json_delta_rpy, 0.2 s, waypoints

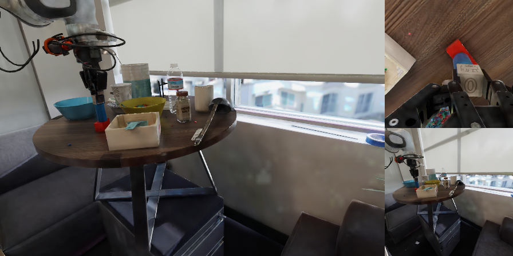R 436 40 108, 0 0 -100, 10 100 0, 30. Camera 66 -596 240, 76 54 -36, 56 -83 -5

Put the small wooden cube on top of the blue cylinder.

{"arm": {"grip": 0.64}}
